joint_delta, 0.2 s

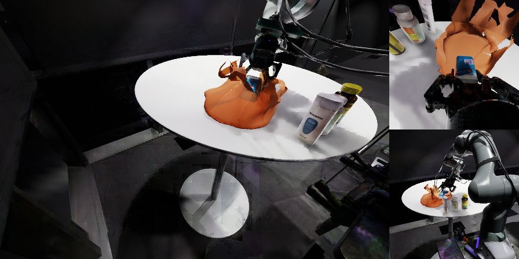R joints -4 47 -2 -83 34 99 27, 614 64 39, -33 56 -76, 76 64 14, 67. Camera 289 524 253, 64 -44 -62, -54 -84 4

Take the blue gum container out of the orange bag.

R499500501496507505489459
